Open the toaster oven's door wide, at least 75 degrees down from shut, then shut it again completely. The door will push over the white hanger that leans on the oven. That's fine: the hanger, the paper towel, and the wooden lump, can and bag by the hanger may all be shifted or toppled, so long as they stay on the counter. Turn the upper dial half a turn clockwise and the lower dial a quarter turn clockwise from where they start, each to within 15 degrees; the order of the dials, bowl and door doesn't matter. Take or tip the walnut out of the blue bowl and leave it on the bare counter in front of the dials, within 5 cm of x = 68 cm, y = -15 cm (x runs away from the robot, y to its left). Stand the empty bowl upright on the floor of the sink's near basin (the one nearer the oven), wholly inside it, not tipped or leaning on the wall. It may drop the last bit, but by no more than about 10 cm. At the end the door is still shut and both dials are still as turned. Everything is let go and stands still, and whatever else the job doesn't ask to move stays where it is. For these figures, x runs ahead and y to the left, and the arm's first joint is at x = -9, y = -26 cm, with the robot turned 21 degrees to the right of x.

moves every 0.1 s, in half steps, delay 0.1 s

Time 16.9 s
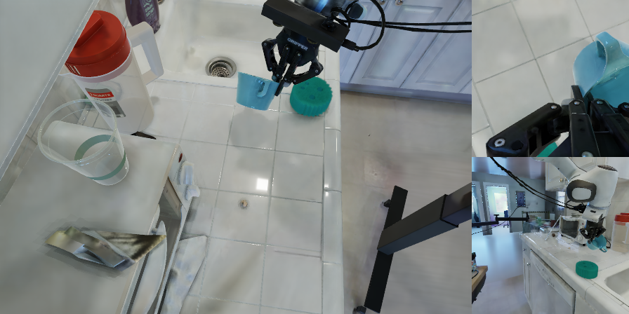C563 R522627352471591470416490553005e634513322

R495510588533504488496
R498510601537502485496
R492508580529502489496
R491506582532502489496
R494506589533502488496
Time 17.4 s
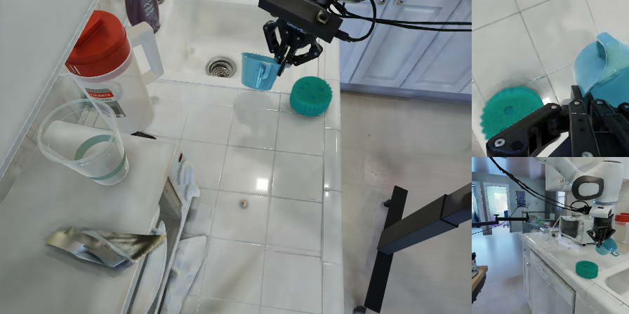C563 R525628367478596485415488552005e632515322

R495504601537502485496
R492504580530502490496
R492504583532500489496
R493504588533500488496
R494504599538500487496
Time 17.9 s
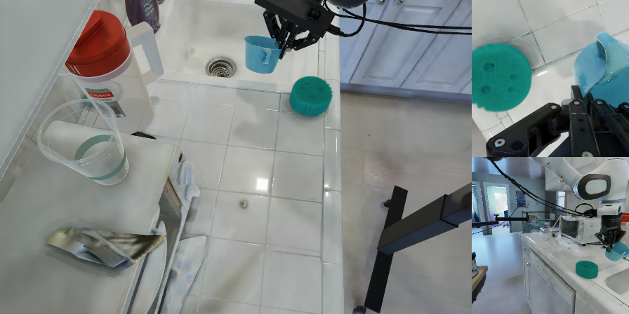C563 R527630382485599501415486550005e629519321

R489502580530500490496
R489508583530500490496
R488512588532500489496
R489516600533500488496
R486514582528500491496
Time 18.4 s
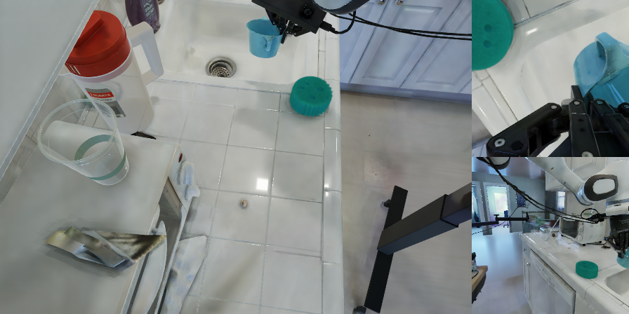C563 R529631395491599514414485549005e626524321

R483522582527500493496
R480530584527500493496
R480536594527498493496
R479530580522498493496
R478538581521498495496
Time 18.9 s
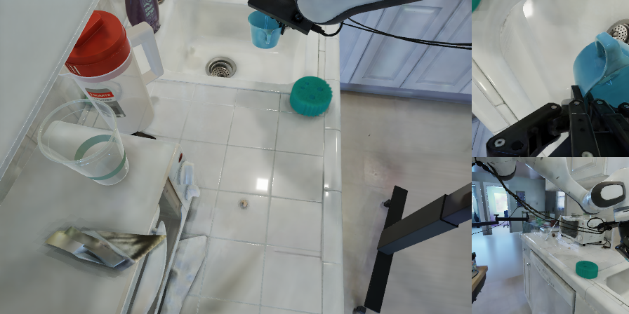C563 R531637410498596527413485547005e622534324

R475544581519498496496
R475552583519498496496
R475544571518498497496
R475554563516496498496
R472562560516496498496
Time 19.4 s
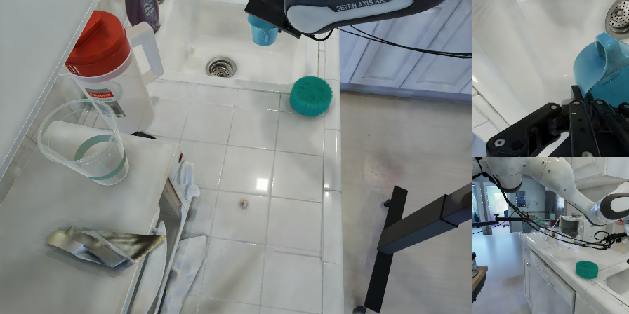C563 R531646422501594534413484547005e619545330

R472572560514496499496
R472560550514496499496
R472568540513496500496
R471576529511496502496
R471582521508496501496
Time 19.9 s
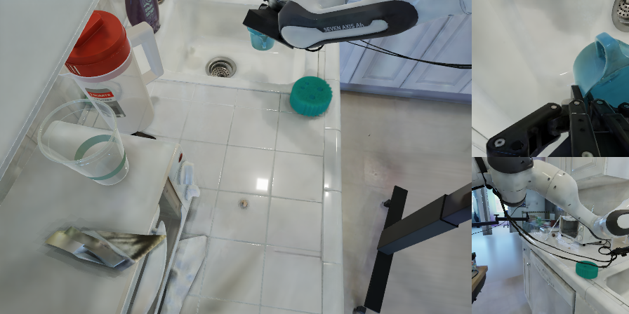C563 R531658430503593538413484546005e618558336

R473570517507496502496
R473566515507496502496
R473556510505496504496
R473548507505496504496
R475542503504496505496
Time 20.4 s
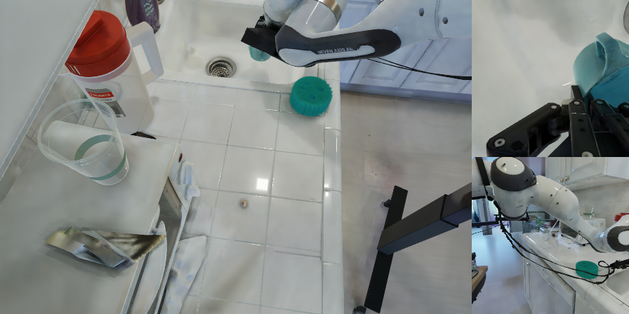C563 R531671432504592540413484546005e619570340

R478536504504496505496
R480530503
R480524503
R478522501
R478522501
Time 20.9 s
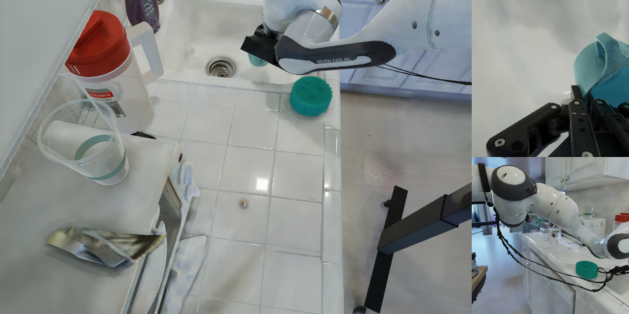C563 R530677432504592540412484545005e620576342

R478524501
R481520501
R484514502
R486508501
R486504498
